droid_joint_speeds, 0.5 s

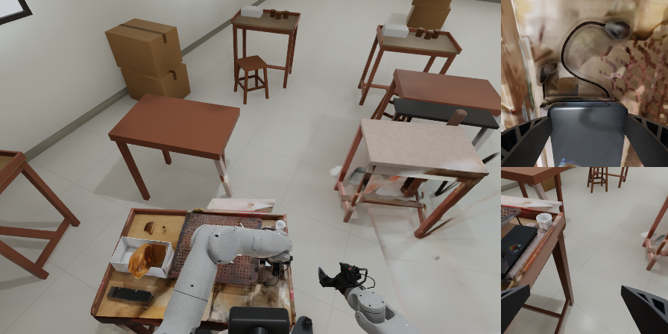R joints -6 21 -30 -133 73 8 -12, 359 -304 157, 78 23 -58, 26 -96 -3, 89. L joints 166 104 -129 -75 -14 -8 -41, 420 -78 44, 17 0 -99, -2 100 0, 74. Camera -64 22 1205, 68 2 -74, 4 -100 2

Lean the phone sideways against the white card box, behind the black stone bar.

[0.00, 0.00, 0.00, 0.00, 0.00, 0.00, 0.00, 0.01, -0.17, -0.05, -0.08, -0.17, -0.06, 0.03, -0.04, 0.63]
